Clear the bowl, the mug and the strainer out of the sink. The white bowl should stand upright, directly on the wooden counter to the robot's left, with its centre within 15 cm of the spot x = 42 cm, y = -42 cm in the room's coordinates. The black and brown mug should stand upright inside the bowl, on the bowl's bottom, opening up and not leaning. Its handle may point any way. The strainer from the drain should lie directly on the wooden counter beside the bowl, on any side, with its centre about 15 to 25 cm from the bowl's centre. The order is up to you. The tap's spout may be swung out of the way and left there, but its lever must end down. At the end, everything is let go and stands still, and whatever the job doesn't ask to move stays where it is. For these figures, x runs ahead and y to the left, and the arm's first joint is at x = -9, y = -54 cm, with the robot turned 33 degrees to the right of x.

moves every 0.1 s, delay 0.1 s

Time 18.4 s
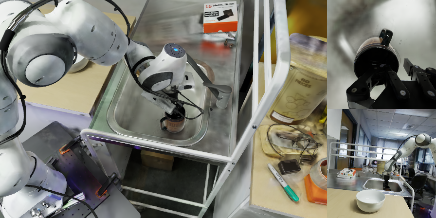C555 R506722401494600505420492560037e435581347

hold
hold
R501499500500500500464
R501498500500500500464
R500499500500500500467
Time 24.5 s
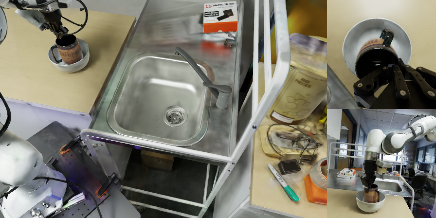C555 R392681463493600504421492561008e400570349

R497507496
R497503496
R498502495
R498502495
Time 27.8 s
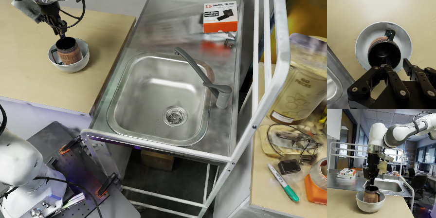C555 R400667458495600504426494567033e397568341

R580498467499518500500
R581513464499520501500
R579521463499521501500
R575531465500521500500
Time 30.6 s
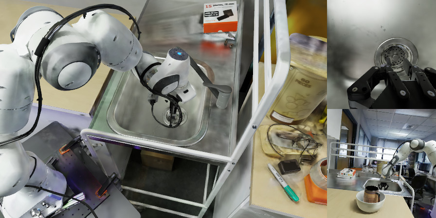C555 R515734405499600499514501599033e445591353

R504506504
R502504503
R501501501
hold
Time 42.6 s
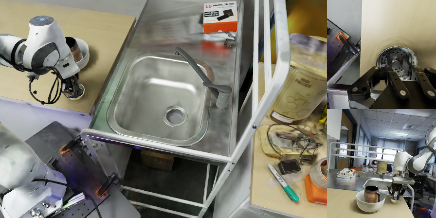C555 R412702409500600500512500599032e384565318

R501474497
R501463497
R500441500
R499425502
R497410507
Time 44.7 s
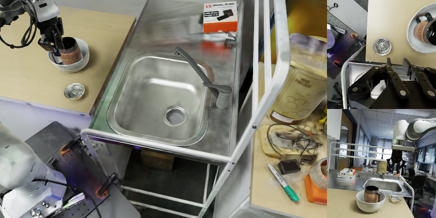C555 R410653417499600500513501599032e375568303

hold
hold
hold
hold
hold
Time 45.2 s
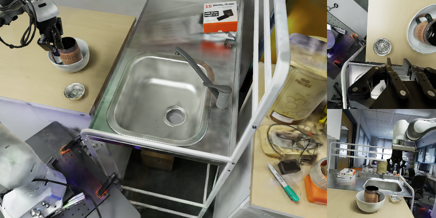C555 R410653417499600499513501599032e375568303

hold
hold
hold
hold
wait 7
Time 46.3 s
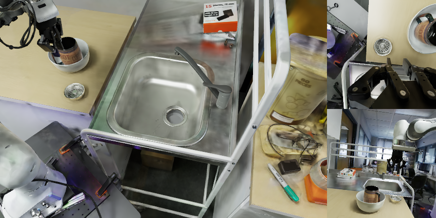C555 R410653416499600499513501599032e375568303

done
